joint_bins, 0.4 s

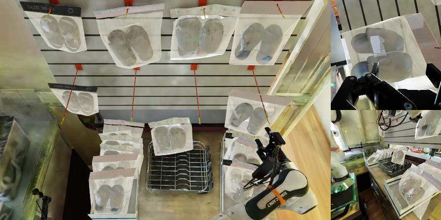R joints -22 3 -35 -100 92 107 2, 561 -410 561, 95 29 -7, 15 -24 96, 77. Camera -16 2 1504, 59 2 -80, 3 -100 0

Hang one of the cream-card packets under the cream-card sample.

133 112 140 114 102 144 126 233
